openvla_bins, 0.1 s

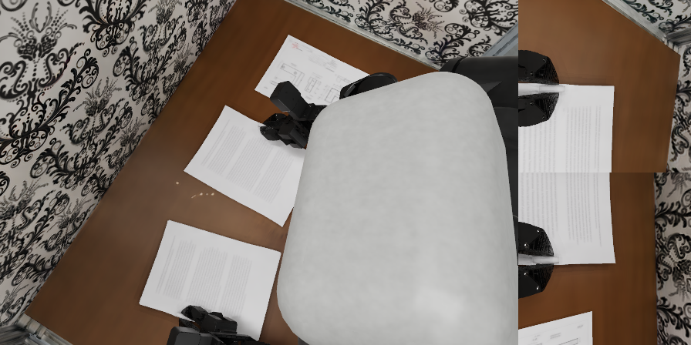R 15 -121 905, -55 -13 83, 51 -83 21, 9. L -174 336 796, -64 1 77, 27 -93 24, 9. Camera 886, 0 -25 -97

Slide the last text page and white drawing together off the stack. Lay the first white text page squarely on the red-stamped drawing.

135 118 130 128 128 128 0 131 120 128 131 130 128 0
